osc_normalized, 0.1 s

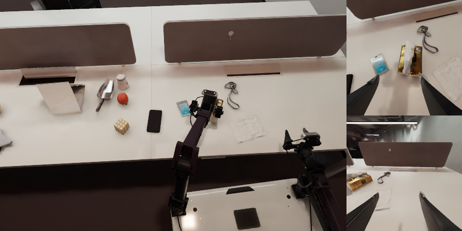R 249 -312 174, 100 -3 -2, -3 -100 -1, 88. L 457 90 157, 66 -24 -71, -37 -93 -3, 88. Camera -180 345 1149, 52 -6 -85, -13 -99 0

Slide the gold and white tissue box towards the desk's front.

[0.000, 0.000, 0.000, 0.000, 0.000, 0.000, -1.00, 0.016, -0.021, -0.017, 0.015, 0.031, -0.004, -1.00]
